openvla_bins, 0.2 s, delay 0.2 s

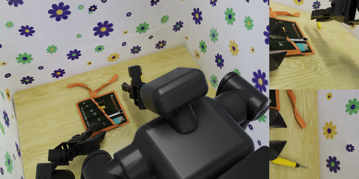R -29 -26 1312, -29 -21 93, 94 -24 24, 29. L -148 176 1167, 42 -30 86, 28 94 19, 28. Camera 1108, 0 -59 -81

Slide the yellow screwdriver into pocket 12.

137 124 131 125 139 140 69 128 128 128 128 128 128 70
